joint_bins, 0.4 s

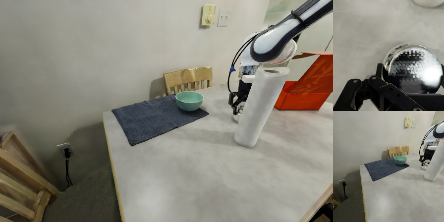R joints -28 43 29 -107 -11 128 39, 559 33 32, -28 20 -94, 58 82 0, 80. Camera 257 599 373, 77 -39 -51, -47 -88 -2

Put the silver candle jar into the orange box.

112 124 125 155 128 94 105 115
